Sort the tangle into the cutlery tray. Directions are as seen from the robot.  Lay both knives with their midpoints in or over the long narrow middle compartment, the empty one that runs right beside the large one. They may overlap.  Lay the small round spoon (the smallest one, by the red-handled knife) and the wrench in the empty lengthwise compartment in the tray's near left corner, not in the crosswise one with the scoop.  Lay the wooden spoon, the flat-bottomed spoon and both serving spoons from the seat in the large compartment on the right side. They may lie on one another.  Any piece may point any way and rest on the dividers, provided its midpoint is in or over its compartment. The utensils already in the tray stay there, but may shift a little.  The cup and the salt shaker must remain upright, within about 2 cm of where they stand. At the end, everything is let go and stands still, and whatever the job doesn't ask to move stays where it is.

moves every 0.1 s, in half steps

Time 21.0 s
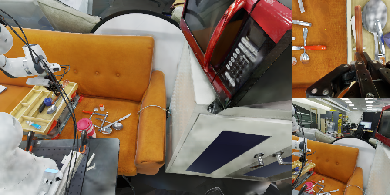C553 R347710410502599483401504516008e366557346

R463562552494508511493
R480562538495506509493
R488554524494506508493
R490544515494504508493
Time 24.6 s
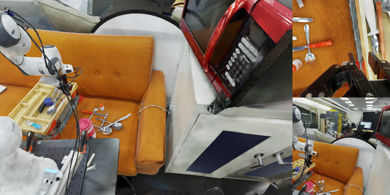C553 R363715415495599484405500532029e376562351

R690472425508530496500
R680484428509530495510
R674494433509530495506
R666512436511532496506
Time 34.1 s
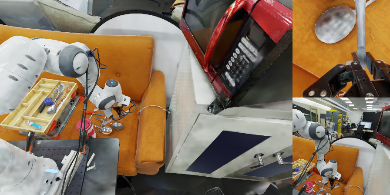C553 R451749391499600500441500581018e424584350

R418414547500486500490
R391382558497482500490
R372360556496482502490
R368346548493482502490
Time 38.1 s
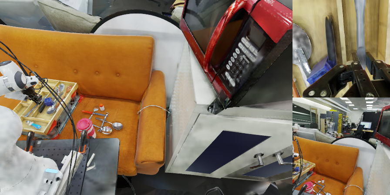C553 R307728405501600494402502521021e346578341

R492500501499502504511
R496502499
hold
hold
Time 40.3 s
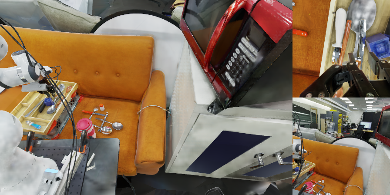C553 R339714410502600496401502489029e363559346

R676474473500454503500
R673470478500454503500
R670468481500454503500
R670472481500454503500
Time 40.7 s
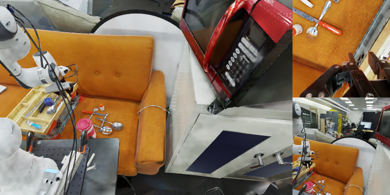C553 R367714410503600497406502465029e379555349

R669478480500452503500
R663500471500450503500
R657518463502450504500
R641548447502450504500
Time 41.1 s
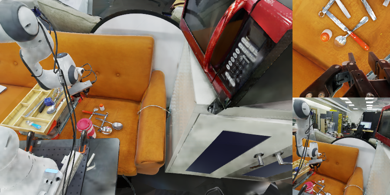C553 R395716407503600498418501442029e396555350

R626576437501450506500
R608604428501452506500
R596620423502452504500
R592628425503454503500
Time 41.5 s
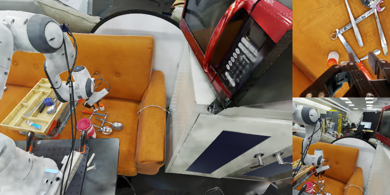C553 R413730394501600498435499424029e411565352

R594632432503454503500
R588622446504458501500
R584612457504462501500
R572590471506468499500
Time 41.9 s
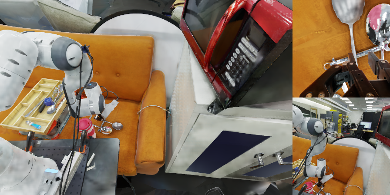C553 R425748383500600498453498412029e420580351

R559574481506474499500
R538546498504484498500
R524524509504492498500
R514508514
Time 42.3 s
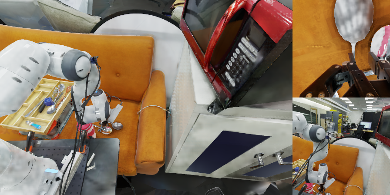C553 R430756380499600499460499408029e425588350

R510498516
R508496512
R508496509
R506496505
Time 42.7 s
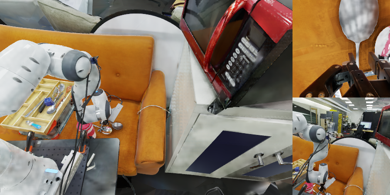C553 R430756381500600500461500408029e425589350

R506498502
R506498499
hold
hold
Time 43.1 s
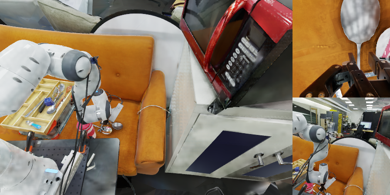C553 R431756381500600500461500408029e425589350

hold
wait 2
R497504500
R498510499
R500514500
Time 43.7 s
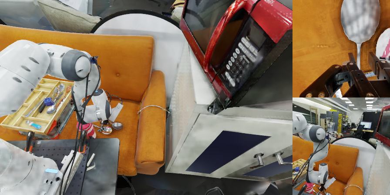C553 R431756381500600500461500408029e425589350

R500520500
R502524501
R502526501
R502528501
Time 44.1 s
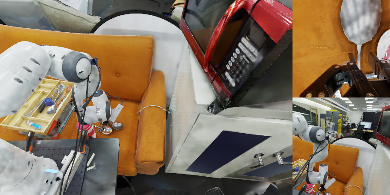C553 R431758381500600500462500408029e425591350

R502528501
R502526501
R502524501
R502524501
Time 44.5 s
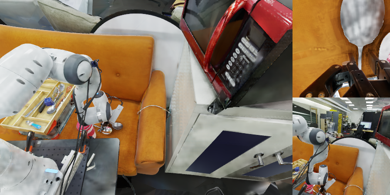C553 R431760381500600500462500408029e425593350

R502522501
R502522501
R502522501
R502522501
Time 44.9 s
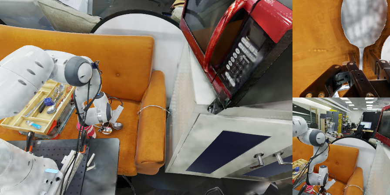C553 R431762381500600501462501408029e425595350

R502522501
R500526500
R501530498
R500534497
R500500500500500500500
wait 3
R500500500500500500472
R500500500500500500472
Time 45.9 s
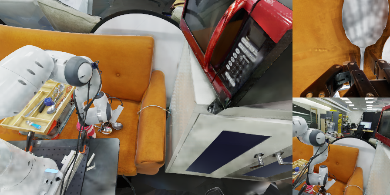C553 R431762382500600501462501408022e424595350

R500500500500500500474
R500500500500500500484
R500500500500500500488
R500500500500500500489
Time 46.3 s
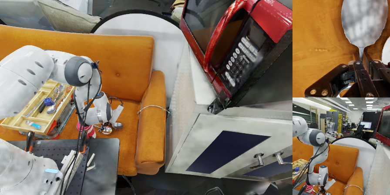C553 R431762382500600501462501407012e425594350

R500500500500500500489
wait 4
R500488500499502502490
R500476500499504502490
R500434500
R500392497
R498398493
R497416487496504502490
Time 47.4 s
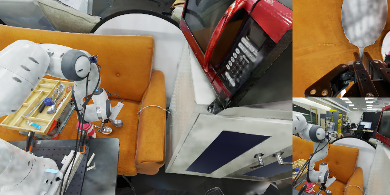C553 R432753384501600502462502408012e425588350

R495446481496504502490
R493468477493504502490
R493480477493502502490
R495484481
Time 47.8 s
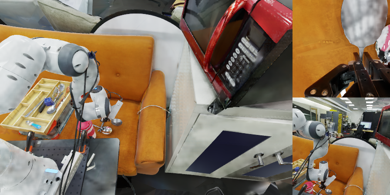C553 R431750383500600501462501408012e425583350

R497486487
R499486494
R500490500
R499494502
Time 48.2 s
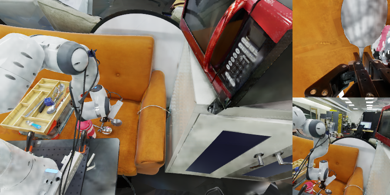C553 R432748381500600499461500408012e425581350

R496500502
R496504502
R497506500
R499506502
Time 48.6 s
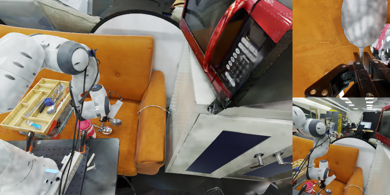C553 R431747381500600499461499408012e426580350

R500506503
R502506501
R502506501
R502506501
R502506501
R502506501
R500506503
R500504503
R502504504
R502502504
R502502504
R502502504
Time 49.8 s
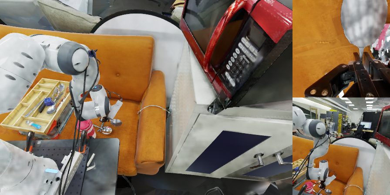C553 R431748381500600499461499408012e426581350

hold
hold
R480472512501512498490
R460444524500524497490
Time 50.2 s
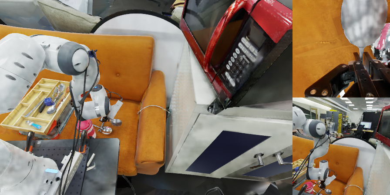C553 R431748382500600500458499409012e425580350

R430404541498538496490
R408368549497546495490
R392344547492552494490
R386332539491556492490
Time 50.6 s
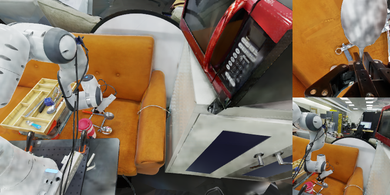C553 R418735394501600501439501421012e415570351

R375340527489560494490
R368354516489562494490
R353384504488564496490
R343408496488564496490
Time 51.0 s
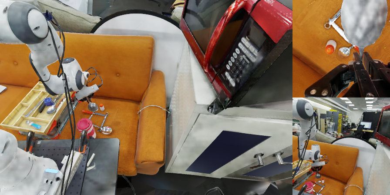C553 R398717402502600497418500443012e400554350

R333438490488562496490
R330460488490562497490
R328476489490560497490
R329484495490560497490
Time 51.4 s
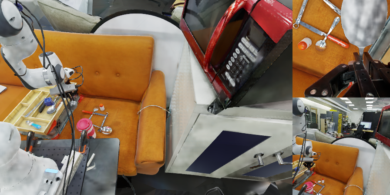C553 R371712401502600492404499471012e384550348

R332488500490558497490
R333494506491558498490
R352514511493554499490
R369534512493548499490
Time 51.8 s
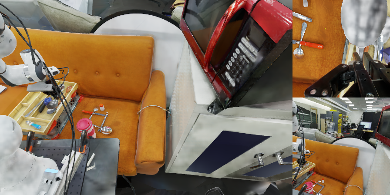C553 R346710402500599489400500498012e371552346

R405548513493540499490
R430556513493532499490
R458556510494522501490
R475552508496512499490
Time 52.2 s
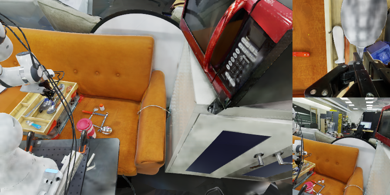C553 R336717404498599488401500513012e365560347

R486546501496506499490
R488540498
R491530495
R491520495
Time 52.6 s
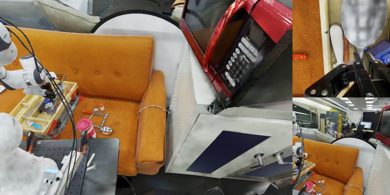C553 R335723405498599487401500514012e365566349

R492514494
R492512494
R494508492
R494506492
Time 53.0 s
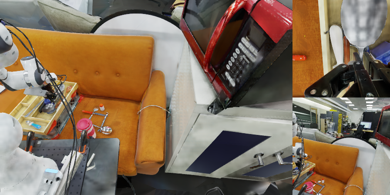C553 R335724405498599487401500514012e365567349

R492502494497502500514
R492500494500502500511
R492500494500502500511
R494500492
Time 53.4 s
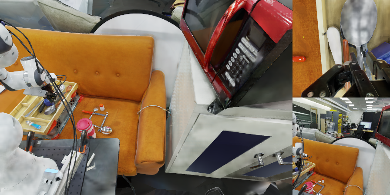C553 R335725404498599487401500515022e364568349

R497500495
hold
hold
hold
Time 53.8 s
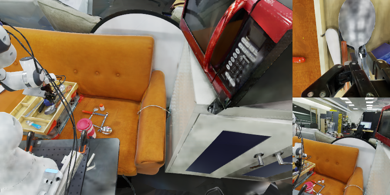C553 R334725404498599487401500516022e363568349

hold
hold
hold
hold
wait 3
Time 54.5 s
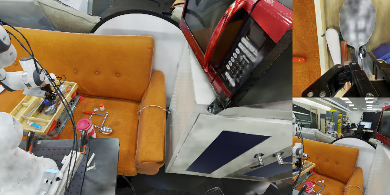C553 R334725404498599487401500515022e363567348

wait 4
R500462500
R500428500
R527408489503522500500
R557400474506544499500
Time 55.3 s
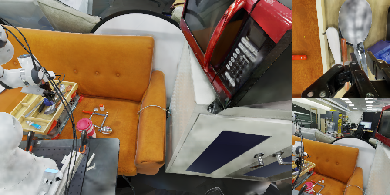C553 R335719405497599488402499519022e364562347

R588418458508562496506
R607440445509570495506
R613464437508574494509
R613480434508576494500
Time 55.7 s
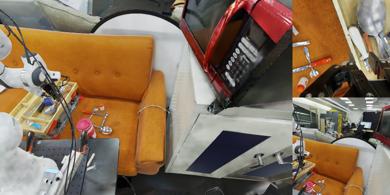C553 R351712399497600495414500550031e367552344

R605496441508576494506
R597508447508576494500
R583528455508576491500
R574544460508576491500
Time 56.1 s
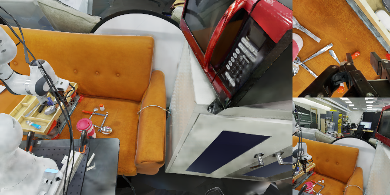C553 R367714391501600499439501579035e370550345

R562570468508576491500
R556592476506576489500
R552610480505576491500
R550622486505576491500
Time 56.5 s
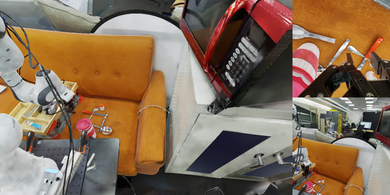C553 R378724385507600500472502596035e369558348

R546628494506574489500
R545630498504574488500
R544632500503574490500
R541630500502574488500
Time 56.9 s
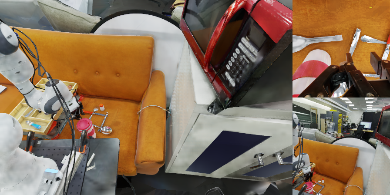C553 R389739381514599498509501600035e367573351

R531620500502566491500
R523608501499558494500
R505580507500538497500
R492554509500522500500
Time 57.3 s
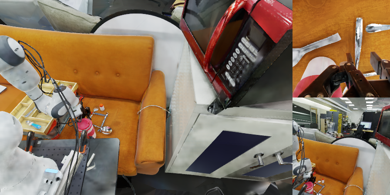C553 R395751379518598495534499594035e364586351

R483534512499512502500
R480522509499508504500
R478518508498506506500
R481518505496506505500
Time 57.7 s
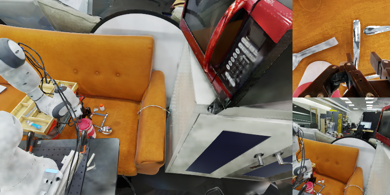C553 R394753380517598494537499593035e363588351

R485516503497504503500
R492514501
R497510500
R500506497
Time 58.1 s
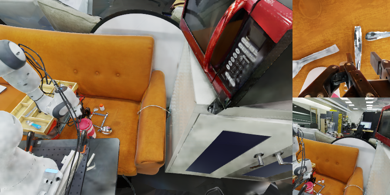C553 R393755380516598493538500592035e363590350

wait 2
R502496501
R502496501
R500496500
R498496499
R498496499
R498496499
R498496499
R498496499
R498496499
R498496499
R498496499
R498496499
R498496499
R503502500500498500500
